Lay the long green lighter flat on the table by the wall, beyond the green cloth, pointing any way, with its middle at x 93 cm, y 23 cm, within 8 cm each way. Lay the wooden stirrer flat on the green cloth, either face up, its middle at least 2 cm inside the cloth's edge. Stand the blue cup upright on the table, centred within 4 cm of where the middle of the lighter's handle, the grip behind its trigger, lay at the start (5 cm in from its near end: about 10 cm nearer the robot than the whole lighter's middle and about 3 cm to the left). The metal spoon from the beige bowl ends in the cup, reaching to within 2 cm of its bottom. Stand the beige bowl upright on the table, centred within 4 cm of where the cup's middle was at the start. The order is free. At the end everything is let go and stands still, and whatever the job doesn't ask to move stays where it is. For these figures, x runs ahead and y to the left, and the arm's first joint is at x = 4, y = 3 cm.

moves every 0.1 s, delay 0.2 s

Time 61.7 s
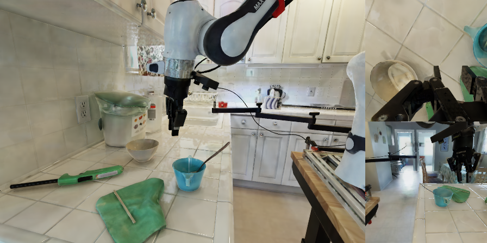C514 R484547393490597523535525410035e595422377

R454536514505491501500
R473525505503493501500
R484513500502495501500
R490502498501496501500
R493497497501496501500
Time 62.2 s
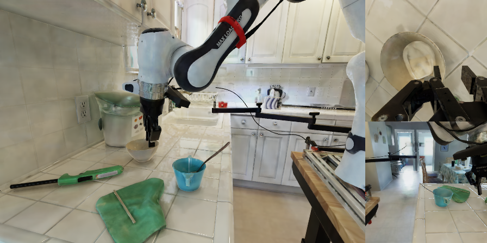C514 R472558399488596526540529413035e581433379

R494496498501496501500
R496498498501496500500
R497499497501497500500
R499500498
hold
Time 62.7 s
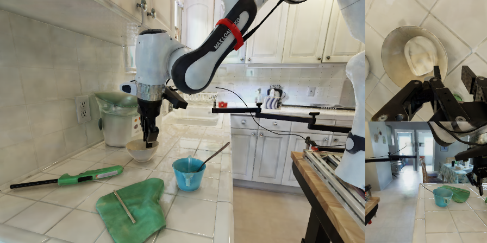C514 R470557398487595528542530414035e580434379

hold
hold
hold
hold
R501501498
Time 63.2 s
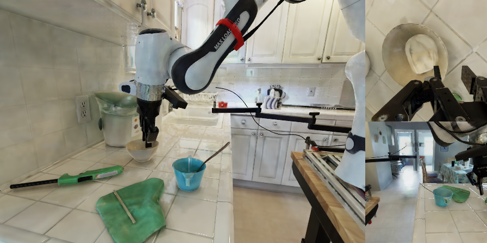C514 R470556399487595528543531415035e580434378

R501501498
R500510501
R498518505
R496528509
R495532511
R494526510
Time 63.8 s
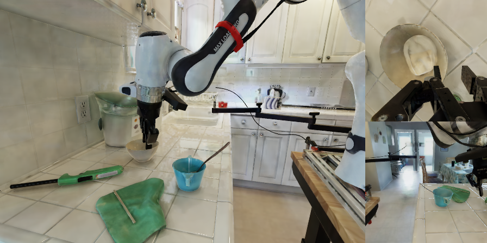C514 R470560399487595527543530415035e578435378

R493519508
R492513507
R493507506
R494503505
R495501504500500501465
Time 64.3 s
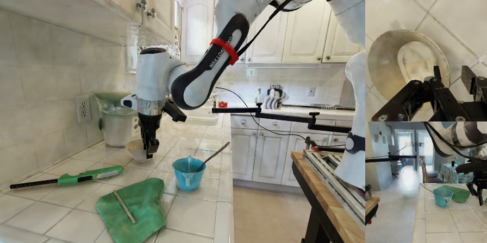C514 R470568401487596527542529414035e575439379

R495500503500499501465
R496499503500500501468
R497500503500500500478
R499493502500500500487
R502486500
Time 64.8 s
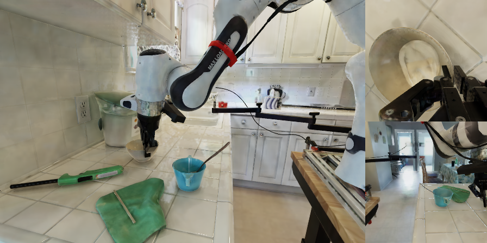C514 R469568402487595527542530414004e574440380

R507482500
R513478500
R514480499
R515484498
R516488497
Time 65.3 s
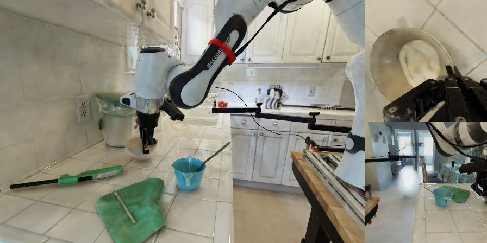C514 R467565404485595527542530414004e575439380

R516491497
R515492497
R514491497
R512491497
R510492499
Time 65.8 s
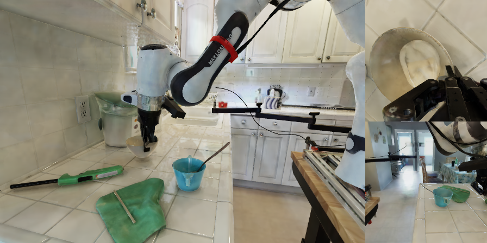C514 R469564403485595526542530414004e577437380

R507495500
R503499500
hold
R498503501
R497503501
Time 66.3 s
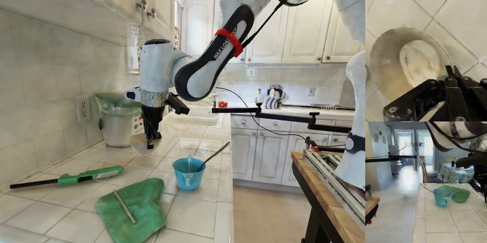C514 R472562403487596526542529414004e579435380

R497502501
R497502501
R497502500
R497502500
R497502500
R497502500
R509502503
R521501505
R544499509
R565496512
R584490514
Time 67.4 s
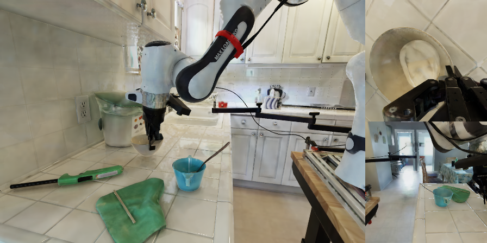C514 R475564404489596527543529415004e581433380

R597486514500501503497
R604484512500501503497
R607484509499502504497
R597491505498502504497
R587498503498503504497
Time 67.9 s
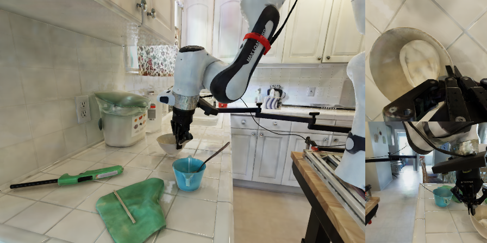C514 R504564411490595529546530416004e592424381

R560506498497503504497
R536512495497503505497
R516508493497503505497
R506503494498502505497
R501500494498502504497
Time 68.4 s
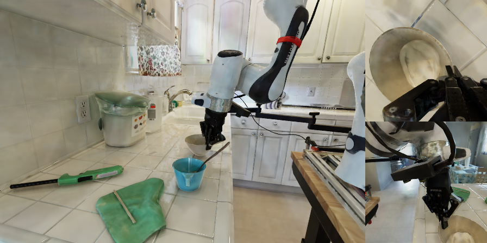C514 R527568414489595528545530416004e603418381

R499499494498502504497
R499499494498503503497
R499499494498503503497
R500499495498502503497
R501499496
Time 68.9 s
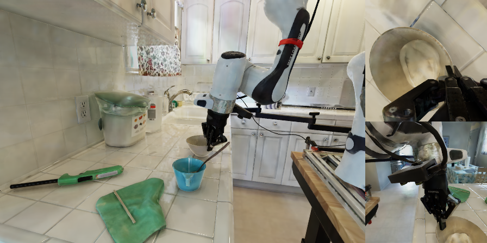C514 R526568413487595528544530415004e603418382

R502499498
R501498500
R500498500
R500498501
R500498501
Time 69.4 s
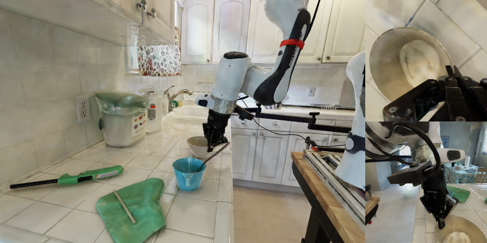C514 R527568412486595527542530415004e603418381

R500498501
R500498500
R500498500
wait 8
R500499500500500499529
R500499500500500499529
R502486497500500499526
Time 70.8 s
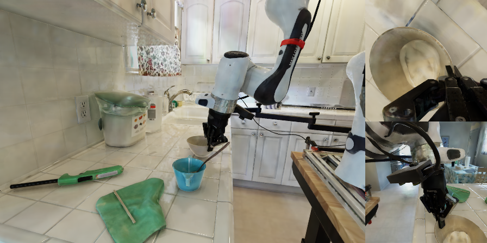C514 R527568412486595527542530415010e604417381

R505474493500500499517
R508456489500500499509
R511441487
R512440490500499498540
R512444493500499498540
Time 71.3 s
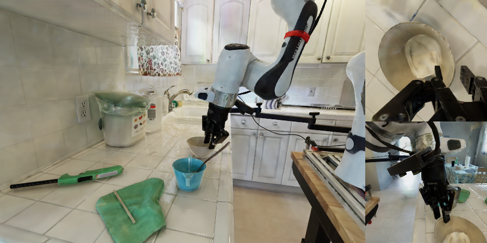C514 R526556410485595527541531414034e613414379

R511464495500498498540
R509482495499498498540
R508496495499499497536
R505503496498499497528
R503504496498499497519
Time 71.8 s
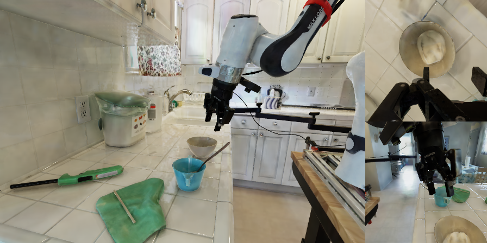C514 R528543409484595528541532415070e627410376

R501504497498499497510
R500503498
R499502499
R498501500
R498501501
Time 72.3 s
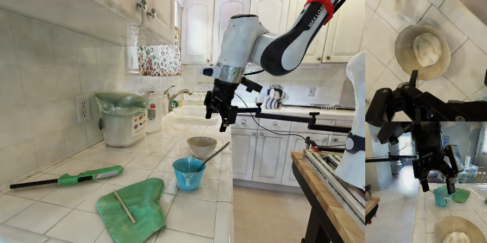C514 R529544408487596526543530414089e627410375

R497501501
R497501501
R497501501
R497501501
R498501501
hold
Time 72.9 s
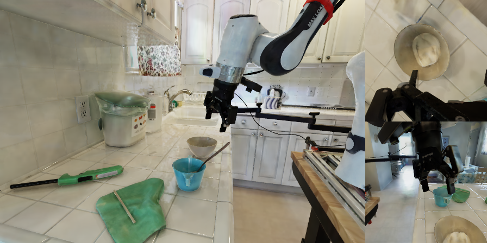C514 R529544408487596526543530415089e627410375

hold
hold
hold
hold
hold
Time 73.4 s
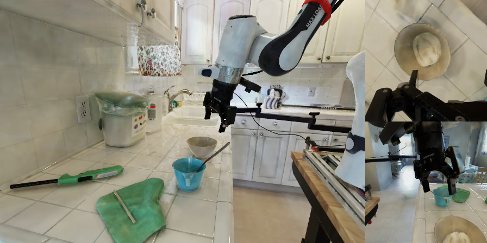C514 R529545408487596526543529415089e626410376

hold
hold
hold
hold
hold
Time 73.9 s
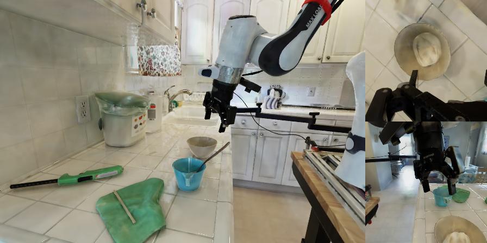C514 R529545408487596526543529415089e626410376

hold
hold
hold
hold
hold
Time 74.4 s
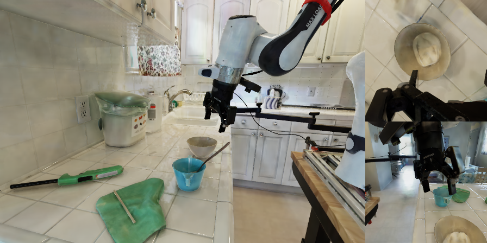C514 R529545408487596526543529415089e626410376

done
